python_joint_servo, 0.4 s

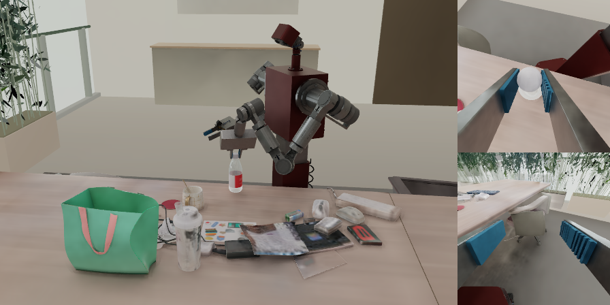R joints 47 -94 80 124 -34 -13 -155, 291 -385 130, 94 1 -34, 1 -100 -1, 74. L joints -122 -94 126 -116 -55 112 30, 313 75 183, -14 -60 -79, -98 22 1, 28. Camera 951 1740 846, -32 -88 -34, -94 34 0
right.servo_j([0.827, -1.647, 1.400, 2.158, -0.590, -0.225, -2.699])
right.gripper.move(0.074)
left.servo_j([-2.129, -1.649, 2.207, -2.021, -0.964, 1.948, 0.516])
left.gripper.move(0.028)

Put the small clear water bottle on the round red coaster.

left.servo_j([-2.314, -1.667, 2.144, -1.964, -0.957, 1.958, 0.310])
left.gripper.move(0.000)
